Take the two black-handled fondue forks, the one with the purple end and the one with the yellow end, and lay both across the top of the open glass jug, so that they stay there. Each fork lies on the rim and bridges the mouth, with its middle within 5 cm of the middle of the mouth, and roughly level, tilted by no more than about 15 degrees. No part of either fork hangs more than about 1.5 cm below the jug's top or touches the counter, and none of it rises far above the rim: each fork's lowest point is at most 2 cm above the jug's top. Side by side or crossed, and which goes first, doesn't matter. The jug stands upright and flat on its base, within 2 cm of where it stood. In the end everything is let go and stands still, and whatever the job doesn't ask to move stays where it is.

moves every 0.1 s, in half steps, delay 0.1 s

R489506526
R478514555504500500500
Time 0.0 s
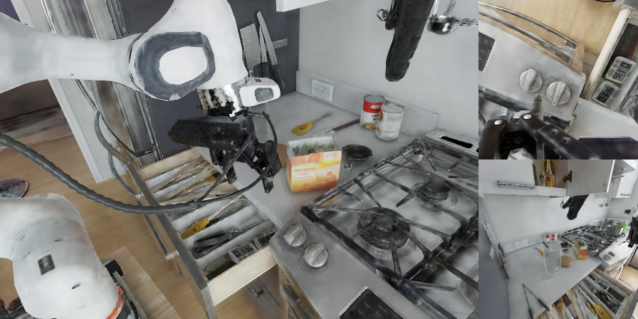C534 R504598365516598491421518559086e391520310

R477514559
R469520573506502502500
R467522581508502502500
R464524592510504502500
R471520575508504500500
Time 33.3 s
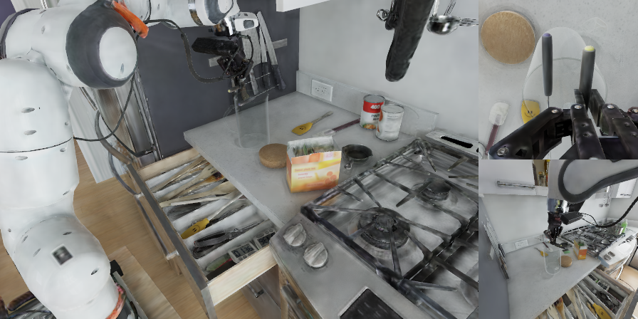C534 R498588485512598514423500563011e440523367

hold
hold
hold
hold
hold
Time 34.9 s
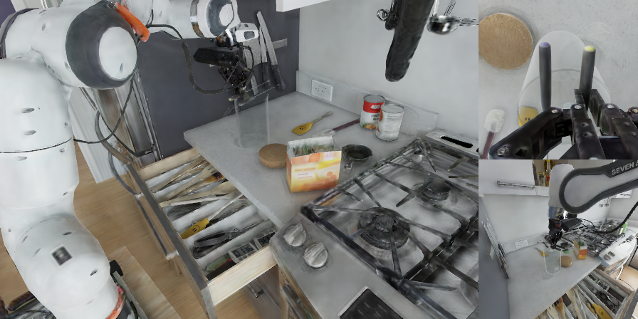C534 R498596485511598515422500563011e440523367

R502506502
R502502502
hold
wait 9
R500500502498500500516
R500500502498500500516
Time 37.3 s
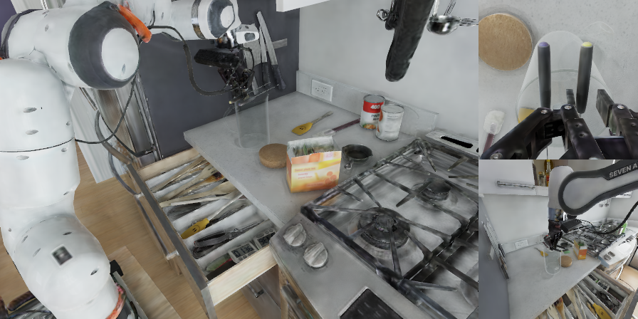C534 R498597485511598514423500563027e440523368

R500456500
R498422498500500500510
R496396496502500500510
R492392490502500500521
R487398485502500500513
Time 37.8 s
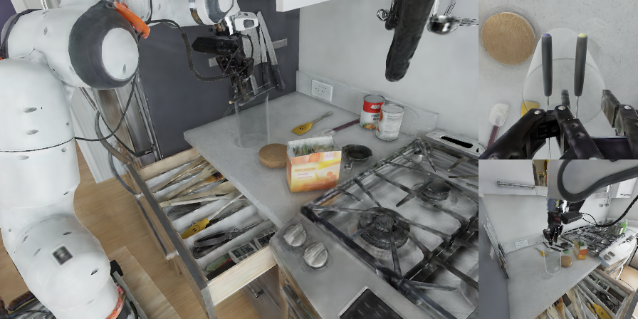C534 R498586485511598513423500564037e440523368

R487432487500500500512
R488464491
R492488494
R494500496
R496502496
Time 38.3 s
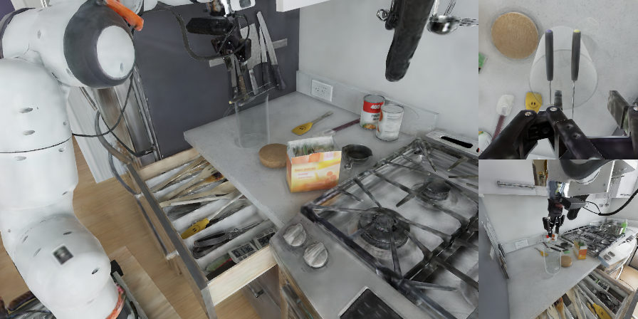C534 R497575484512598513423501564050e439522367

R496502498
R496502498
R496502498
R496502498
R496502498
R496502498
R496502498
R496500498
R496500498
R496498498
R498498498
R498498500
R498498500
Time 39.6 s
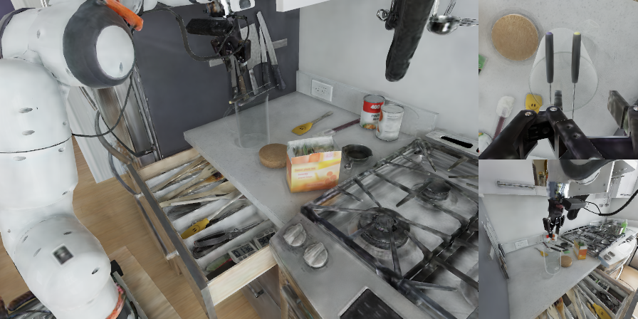C534 R497576483512598513423501564050e439522367

hold
hold
hold
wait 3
R504500502
hold
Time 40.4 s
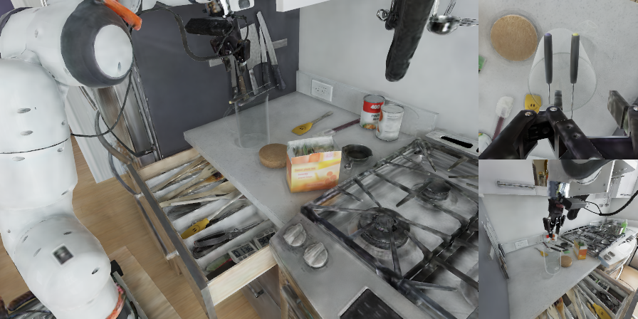C534 R496576483511598513423500564050e438522367

done
